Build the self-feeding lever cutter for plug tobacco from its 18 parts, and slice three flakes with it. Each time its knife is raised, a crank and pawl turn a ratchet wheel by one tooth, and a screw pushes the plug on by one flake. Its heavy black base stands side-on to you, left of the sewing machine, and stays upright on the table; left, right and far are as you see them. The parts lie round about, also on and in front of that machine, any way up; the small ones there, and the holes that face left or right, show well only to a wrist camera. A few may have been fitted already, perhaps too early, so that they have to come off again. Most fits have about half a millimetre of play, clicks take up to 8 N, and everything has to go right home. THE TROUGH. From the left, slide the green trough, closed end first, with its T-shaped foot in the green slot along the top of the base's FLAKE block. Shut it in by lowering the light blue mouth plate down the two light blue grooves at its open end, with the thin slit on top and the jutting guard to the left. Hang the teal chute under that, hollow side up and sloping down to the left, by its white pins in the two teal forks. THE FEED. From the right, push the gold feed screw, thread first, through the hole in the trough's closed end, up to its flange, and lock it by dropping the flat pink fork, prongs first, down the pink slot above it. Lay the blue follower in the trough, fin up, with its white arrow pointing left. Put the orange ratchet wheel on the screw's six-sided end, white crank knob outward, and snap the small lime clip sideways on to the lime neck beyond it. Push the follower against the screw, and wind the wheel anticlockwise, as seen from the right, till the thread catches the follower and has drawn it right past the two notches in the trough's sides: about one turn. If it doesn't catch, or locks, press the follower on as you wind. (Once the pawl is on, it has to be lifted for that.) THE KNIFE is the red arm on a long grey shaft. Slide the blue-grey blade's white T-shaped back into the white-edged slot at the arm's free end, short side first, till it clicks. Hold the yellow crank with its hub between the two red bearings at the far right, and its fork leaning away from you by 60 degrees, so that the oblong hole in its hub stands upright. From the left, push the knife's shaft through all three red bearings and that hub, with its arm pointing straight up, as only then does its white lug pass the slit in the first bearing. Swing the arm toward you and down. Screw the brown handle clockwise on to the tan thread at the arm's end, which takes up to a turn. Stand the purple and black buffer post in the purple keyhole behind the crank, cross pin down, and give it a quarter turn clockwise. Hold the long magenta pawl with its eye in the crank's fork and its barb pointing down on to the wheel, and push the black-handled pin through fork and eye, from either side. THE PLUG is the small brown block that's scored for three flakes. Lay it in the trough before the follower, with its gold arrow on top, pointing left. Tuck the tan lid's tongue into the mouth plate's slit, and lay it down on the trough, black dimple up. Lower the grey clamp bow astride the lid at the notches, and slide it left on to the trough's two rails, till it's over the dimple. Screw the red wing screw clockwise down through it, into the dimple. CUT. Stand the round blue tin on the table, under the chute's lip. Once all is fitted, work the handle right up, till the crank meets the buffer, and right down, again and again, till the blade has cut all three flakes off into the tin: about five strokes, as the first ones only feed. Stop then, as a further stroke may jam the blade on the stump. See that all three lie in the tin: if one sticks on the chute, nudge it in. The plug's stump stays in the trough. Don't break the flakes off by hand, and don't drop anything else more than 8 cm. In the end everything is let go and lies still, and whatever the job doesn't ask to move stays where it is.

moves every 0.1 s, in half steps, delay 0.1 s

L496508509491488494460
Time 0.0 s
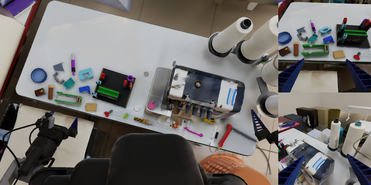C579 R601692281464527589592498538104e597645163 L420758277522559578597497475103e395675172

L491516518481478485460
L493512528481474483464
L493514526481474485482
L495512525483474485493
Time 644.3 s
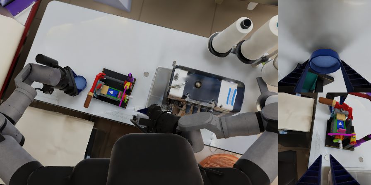C579 R495756277431567528519480596021e601677261 L426785315520598507467500594072e395684254

L515502495500510500490
L511500496500508500490
L509500496500510500490
L509502496500508500490
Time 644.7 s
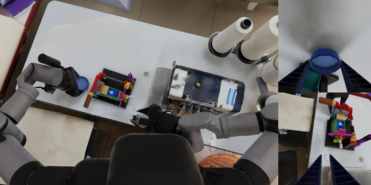C579 R495756277431567528519480596021e601677261 L428786314521598506475500597072e396685254

L509502496500508500490
L509502494500508500490
L507502497
hold
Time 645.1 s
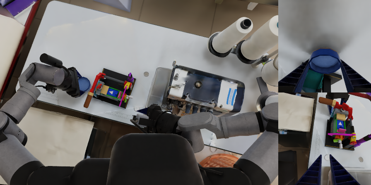C579 R495756277431567528519480596021e601677261 L430786314522598505479500598072e396686255

hold
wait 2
L500506498
L502512498500502502490
L506514497
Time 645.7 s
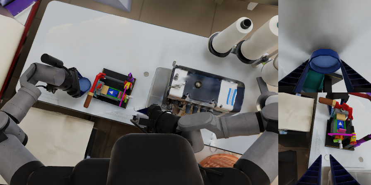C579 R495756277431567528519480596021e601677261 L430787313521598504480500598072e396686255

L509512496
L511508496
L513504495
L513502495
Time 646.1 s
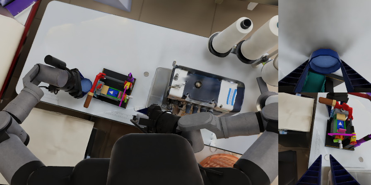C579 R495756277431567528519480596021e601677261 L432788313520598505480500598072e397687255

L507502497
L507502497
L507502497
L509502494
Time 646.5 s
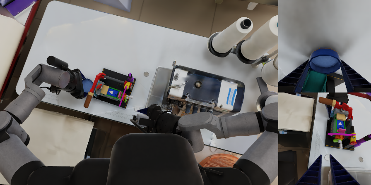C579 R495756277431567528519480596021e601677261 L434788312520598505480500598072e397687255

L509502494
L506502497
hold
hold
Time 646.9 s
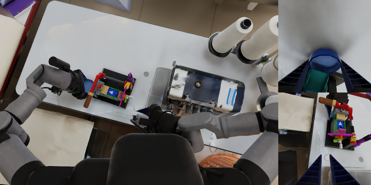C579 R495756277431567528519480596021e601677261 L435788312521598505480500598072e397687255

hold
L500502500500500500514
L500502498500500500513
L500500498500500500511
hold
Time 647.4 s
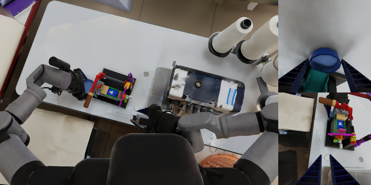C579 R495756277431567528519480596021e601677261 L435788312521598505480500598083e397687255

hold
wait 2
L494478499
L489456498
L491456498510514498500
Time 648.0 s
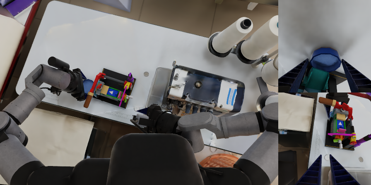C579 R495756277431567528519480596021e601677261 L433785311520598504480500598083e395685253

L498468498518528497500
L497480493520532496460
L499482494522532498460
L499482492522530498463
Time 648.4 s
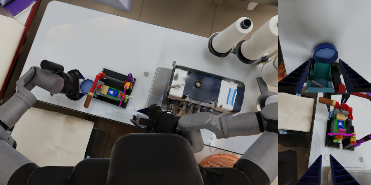C579 R495756277431567528519480596021e601677261 L432779311524596514502485599052e389680249

L501482492524530498482
L499482492524530498493
L500482490522530500500
L501478492522530500500
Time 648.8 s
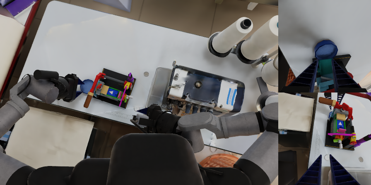C579 R495756277431567528519480596021e601677261 L432776309528593523521471593034e384677243

L501478492524530500500
L498478490524528500500
L500480488525528502500
L502478487525528502500
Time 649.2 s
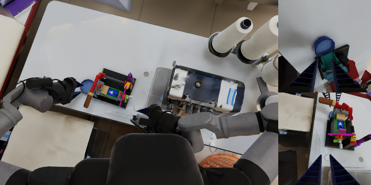C579 R495756277431567528519480596021e601677261 L432771307534588534543453577034e380672236

L502478487525528502500
L500476488527526503500
L499476486527526503500
L503476483527526503500
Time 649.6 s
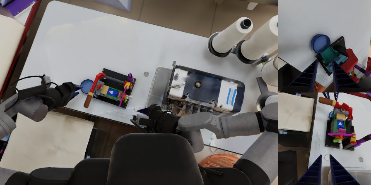C579 R495756277431567528519480596021e601677261 L432767305539582542557443559034e378668232

L501476486527524503500
L505478483525526505500
L503478483525524505500
L509476480527524505500e496512446
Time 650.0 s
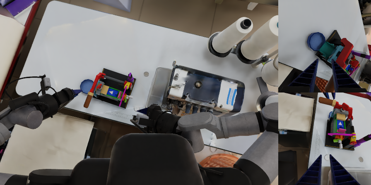C579 R495756277431567528519480596021e601677261 L433762301547573549570435530034e376666224

L510480478527524505500
L516482477527524505500
L514482479527522505500
L516486477523520506500
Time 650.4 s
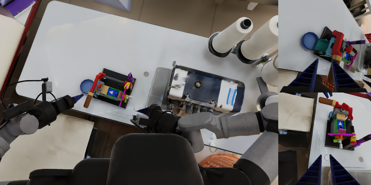C579 R495756277431567528519480596021e601677261 L435759297552566554576435505034e376670214

L515488481519516505500
L514490485517514503500
L507494493511508502500
L505494495506504501500
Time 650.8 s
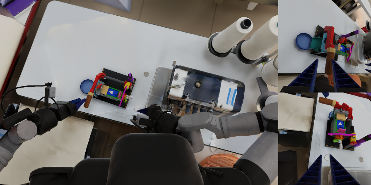C579 R495756277431567528519480596021e601677261 L438757293556560557578439487034e379675204

L507492495509508502500
L508496490509508502500
L507496493509506502500
L507494493509506502500
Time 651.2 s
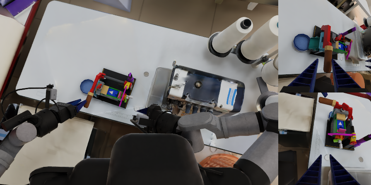C579 R495756277431567528519480596021e601677261 L439756291558558557579442479034e380677201

L505494495508506501500
L505496495506506501500
hold
hold
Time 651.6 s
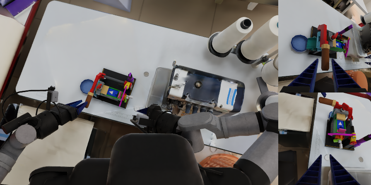C579 R495756277431567528519480596021e601677261 L440755290560556558578443474034e382679198

hold
hold
L507504507
L512510512
L513512514
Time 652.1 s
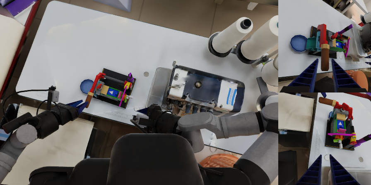C579 R495756277431567528519480596021e601677261 L442756291560556557578444474034e382679199

L510510512
L508508511
L506506509
L505506507
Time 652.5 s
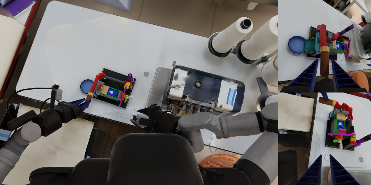C579 R495756277431567528519480596021e601677261 L443758293560556557578444473034e382681202

L505506507
L505506507
L503504507
L501502506500498500466
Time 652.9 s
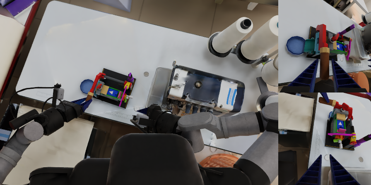C579 R495756277431567528519480596021e601677261 L445759294560556557578444473034e382682203

L499500504500498500466
L500500502500500500479
L500500502500500500480
L500500502500500500480
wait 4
L501484508485500505490
L506472513475502509490
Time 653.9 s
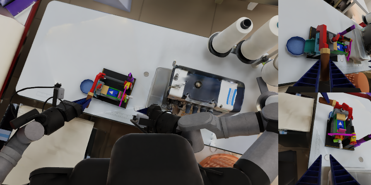C579 R495756277431567528519480596021e601677261 L445759294559559555579442478021e380678208

L505472513483504509490
L505472515479502508490
L508466521469500510490
L509460527468502514490
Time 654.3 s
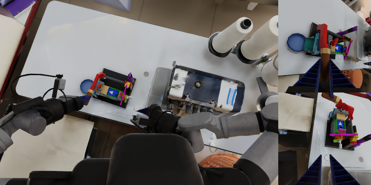C579 R495756277431567528519480596021e601677261 L445753297555573541582445489021e376666224

L509462529468502514490
L510466533468502512490
L511468535468502512490
L511470537468500512490
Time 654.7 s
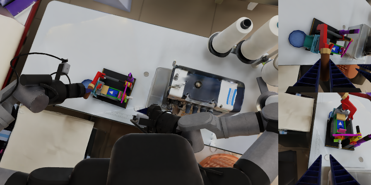C579 R495756277431567528519480596021e601677261 L447746302547586521587452501021e380666239

L513472538465500511490
L514474540465500511490
L514476540466500512490
L513482538471498509490
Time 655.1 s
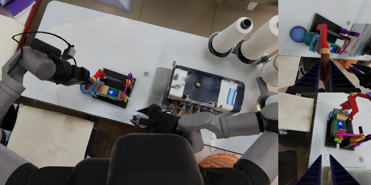C579 R495756277431567528519480596021e601677261 L450741309539592497591461512021e390670256

L511486535475498509490
L510490531477498508490
L509490529479498508490
L506494519489498504490
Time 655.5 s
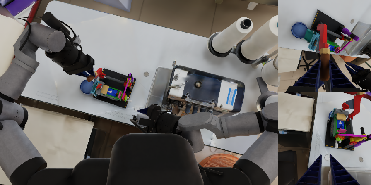C579 R495756277431567528519480596021e601677261 L451739314534592481594470518021e402670269

L502498510
L496506489515500493490
L491510473532500488490
L486516460536500487490
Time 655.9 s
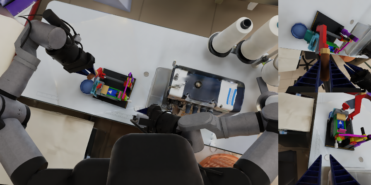C579 R495756277431567528519480596021e601677261 L451739313537592490592464516021e398669265

L488520459537502489490
L489522461537502489490
L489524463536500487490
L491528465534500488490
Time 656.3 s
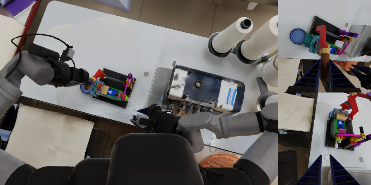C579 R495756277431567528519480596021e601677261 L448743306545588514589454505021e383667245

L492528467533500490490
L493528471531500490490
L493530475530500488490
L492532477532498488490
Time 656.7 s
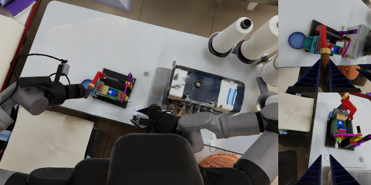C579 R495756277431567528519480596021e601677261 L446749300552579533585448492021e377664230

L492532479532498488490
L496518489521498492490e499518460
L497516493515496493490
L497518493519498494490
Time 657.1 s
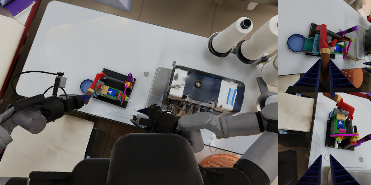C579 R495756277431567528519480596021e601677261 L445754296556569546582445483021e376667220

L497518493517498493490
L497510496511498494490
L498508498509498494490
L498508498509498496490
